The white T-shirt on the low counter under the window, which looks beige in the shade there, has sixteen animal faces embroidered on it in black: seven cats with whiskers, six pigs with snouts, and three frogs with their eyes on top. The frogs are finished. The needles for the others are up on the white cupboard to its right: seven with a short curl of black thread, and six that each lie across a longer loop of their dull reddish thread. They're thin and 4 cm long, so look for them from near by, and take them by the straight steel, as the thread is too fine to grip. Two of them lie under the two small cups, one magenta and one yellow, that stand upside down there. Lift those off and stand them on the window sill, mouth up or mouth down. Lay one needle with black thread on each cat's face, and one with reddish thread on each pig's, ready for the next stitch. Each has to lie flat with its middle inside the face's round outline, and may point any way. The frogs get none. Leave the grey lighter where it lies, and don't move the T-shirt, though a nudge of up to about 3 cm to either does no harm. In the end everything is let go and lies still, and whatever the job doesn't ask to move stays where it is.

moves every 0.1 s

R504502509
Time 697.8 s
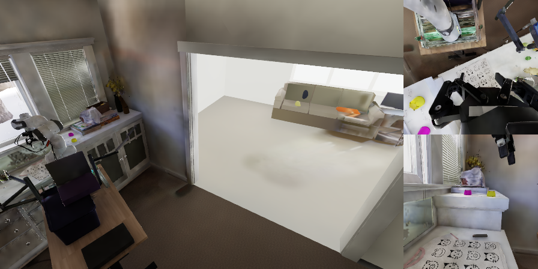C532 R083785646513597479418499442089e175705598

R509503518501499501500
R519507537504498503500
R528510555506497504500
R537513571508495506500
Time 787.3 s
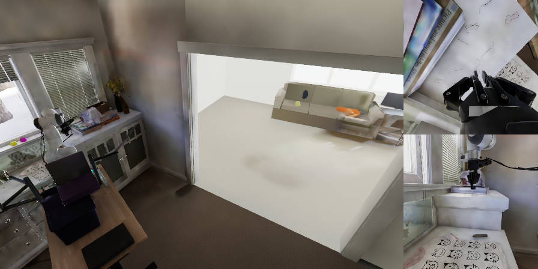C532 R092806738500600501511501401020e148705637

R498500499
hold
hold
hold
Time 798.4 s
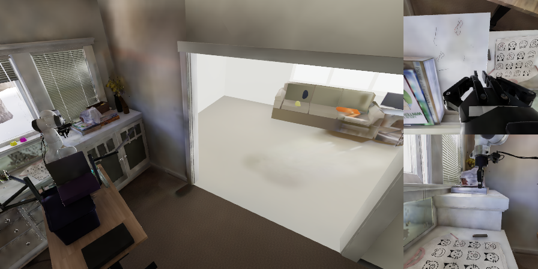C532 R099804726499600504445503417021e157702624

R520508539495506499500
R512505528496503499500
R506502516496500499500
R503499509497499499500
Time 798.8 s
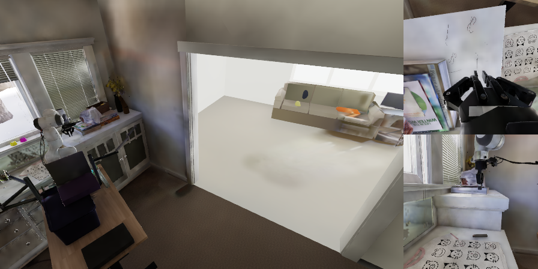C532 R103807736500600503439502421021e154703631

R502497503497498500500
R501497499497498500500
R501497497497498500500
R501497496497497500500
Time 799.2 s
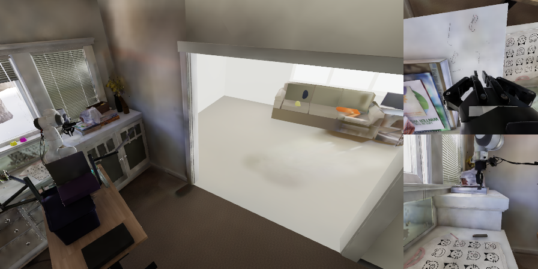C532 R104807737500600503439502421021e153703632

R501497496497497500500
R501497496497497500500
R500498497497498500500
R499499498
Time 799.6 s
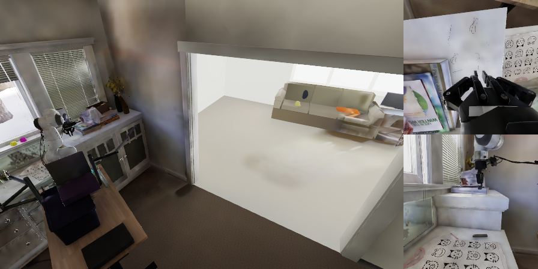C532 R104806737501600501440502420021e153703632

R498500498
R497501499
R497501499
R497501499
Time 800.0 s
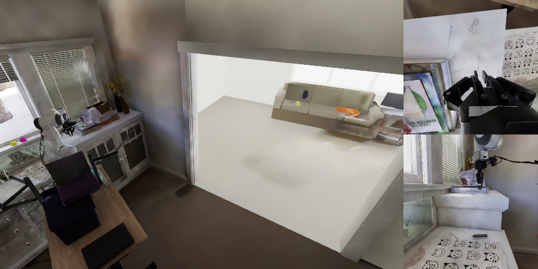C532 R104806736501600500441501419021e153703633

R498500499
hold
hold
hold
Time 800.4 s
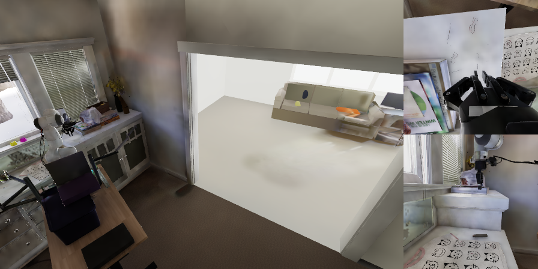C532 R104806736500600500441500419021e153703633

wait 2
R505506495500499500500
R510513490500498500500
R510521489
R509527490
R505525494
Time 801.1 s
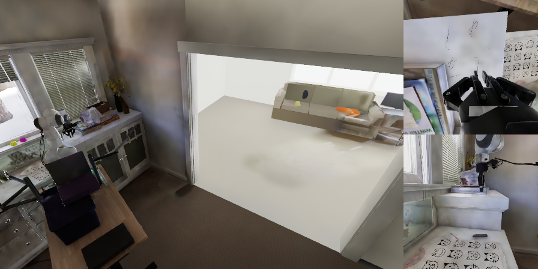C532 R106811734501600498442499419021e153704633

R503523497
R501519500503499501500
R500515501503499501500
R500513502503500501500
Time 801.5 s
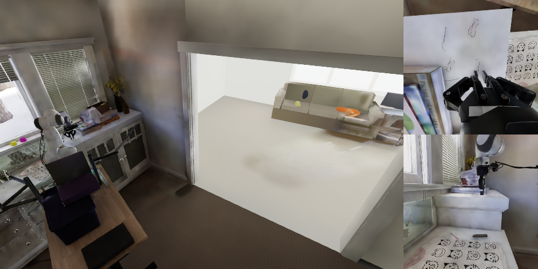C532 R107815733501600498442499418021e152704634

R500511502503500501500
R500510501
R500509501
R500508501
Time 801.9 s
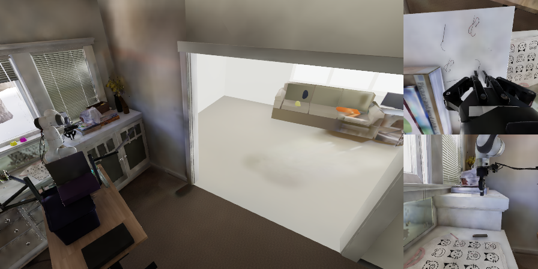C532 R107817733501600498442499418021e152704634

R500508501
R501509501503500501492
R501509501502500501492
R501509500502500501487
R500508499502500501493
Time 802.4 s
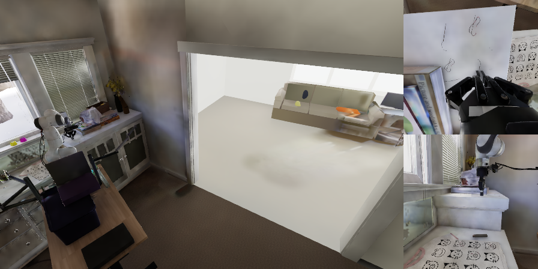C532 R107817734501600499442499418007e152704634

R500508499502500501490
R500506498502500501495
R500506499502500501495
R500506498
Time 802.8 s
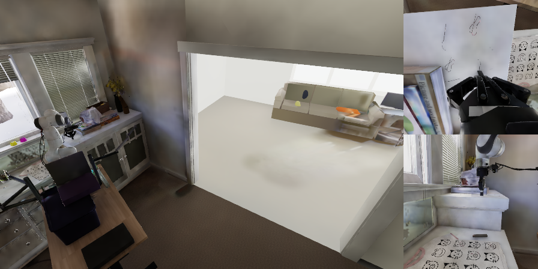C532 R107817734501600499442500418002e152704634

R500498498
R500490498
R500479498
R501468498
R501462497
R501461496
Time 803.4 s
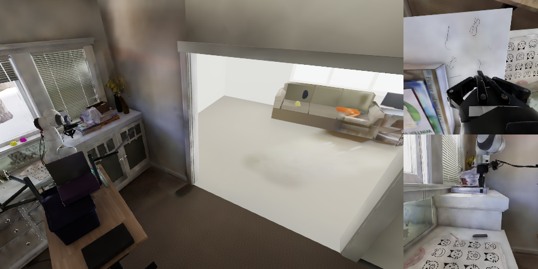C532 R106811735500600500442500418002e153703632

R501468496
R502476496
R501485496
R501490496
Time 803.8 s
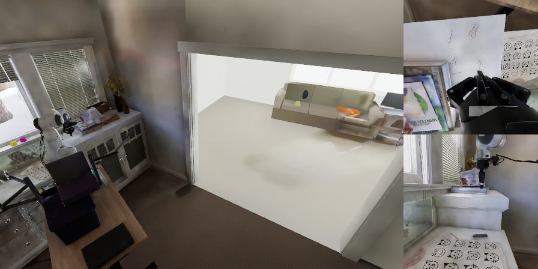C532 R106805735500600501442500418002e155703630

R501493496
R501494496
R501494496
R501494496
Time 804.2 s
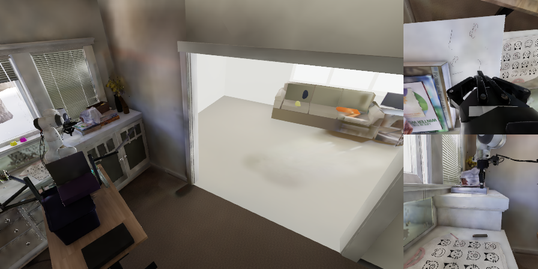C532 R107804734500600500442500418002e155703630

R501494497
R501495498
R501497499
hold
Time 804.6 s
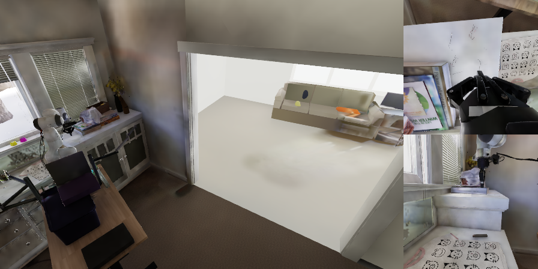C532 R107803734500600500442500418002e155703629

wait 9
R496502490
R493502481
R485502460
R479499443
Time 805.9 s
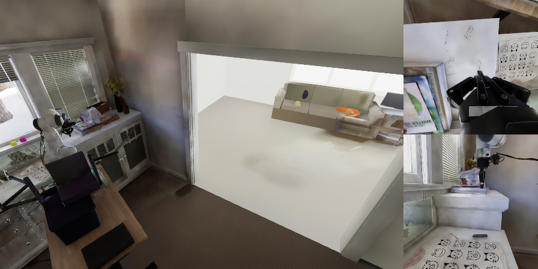C532 R104804729501600499443499418002e156702626

R473502424
R470505411
R471520409
R472534411503502502498
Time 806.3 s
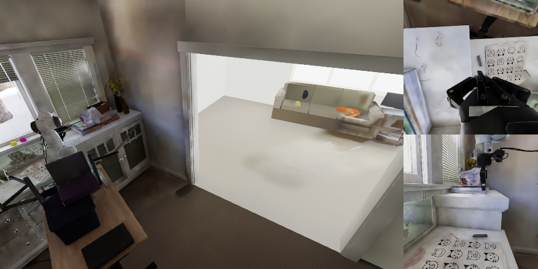C532 R095807704503600498444499417002e160701616

R476552422503502502498
R479565431503503502498
R481573438503503502498
R480576441502503503498
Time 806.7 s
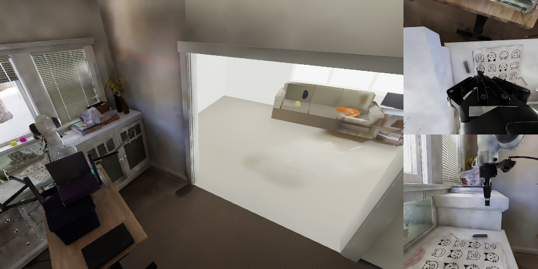C532 R089823685503600499445501417002e162702610

R479577443502503503498
R477577444501503502498
R479576451501503502498
R480576458500503502498
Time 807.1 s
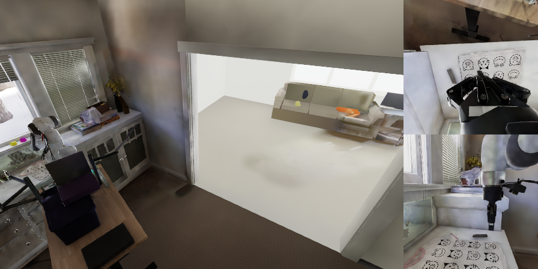C532 R084847665502600500445501417002e153702617

R485566473500503502498
R489558485500503502498
R491544494500503502498
R493533499500503502498
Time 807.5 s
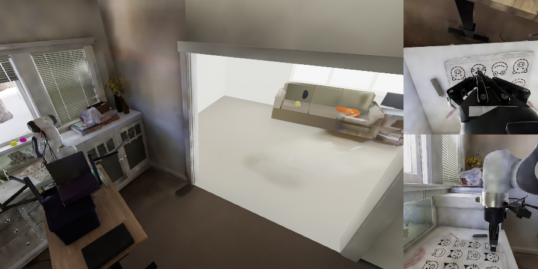C532 R082863658502600500444501417002e141705629

R494522504500502502498
R494514507500502502498
R493508507501502502498
R494504506501502502498
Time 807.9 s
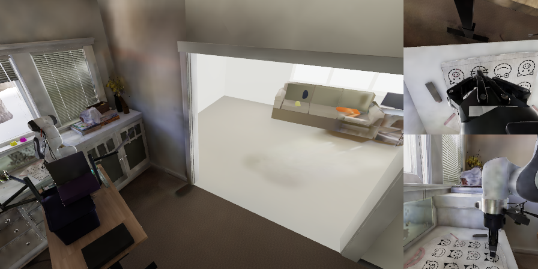C532 R082868659503600499444501417002e137707634

R494502504501502502498
R495501503501502502498
R495501503501502502498
R495501503501502502498
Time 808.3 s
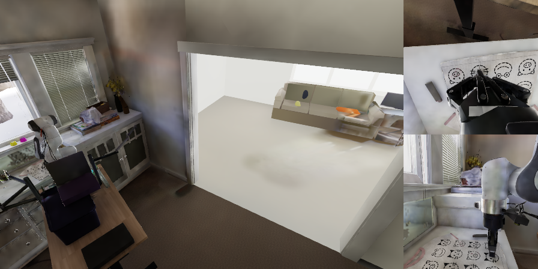C532 R081868659502600500443501418002e136707635

R496501503
R497501502
R499501501
hold
